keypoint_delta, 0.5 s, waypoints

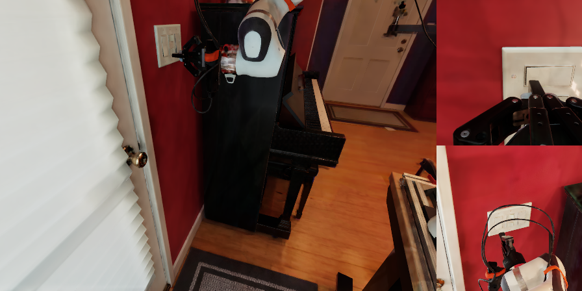R -137 113 766, -95 1 32, 0 -100 2, 0. Camera 473, 1 52 86, 100 -3 0

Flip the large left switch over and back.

R482499505498494498499494497
